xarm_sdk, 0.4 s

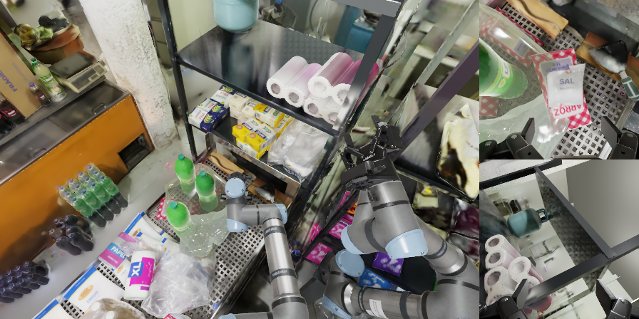R 239 -281 866, 72 -66 19, -41 -19 89, 88. L 552 -144 242, 19 -24 -95, -79 -62 0, 88. Camera 178 274 1341, 38 -45 -81, -76 -65 0
right.set_servo_cartesian([239.3, -280.7, 866.0, 77.7, -24.0, 52.5])
right.set_gripper_position(850)
left.set_servo_cartesian([552.0, -144.2, 241.9, -179.9, -18.0, -52.0])
left.set_gripper_position(850)

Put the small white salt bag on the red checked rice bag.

finish()
